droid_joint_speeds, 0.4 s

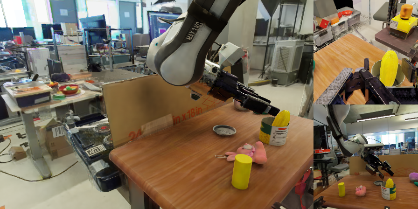R joints 21 56 -19 -85 -25 87 -31, 500 -110 92, -63 -66 -41, -72 69 -2, 56. Camera 264 424 285, 77 -55 -33, -59 -81 -2

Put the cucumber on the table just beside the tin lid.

[-0.26, -0.47, 0.00, -0.41, 0.06, 0.70, -0.24, 0.37]
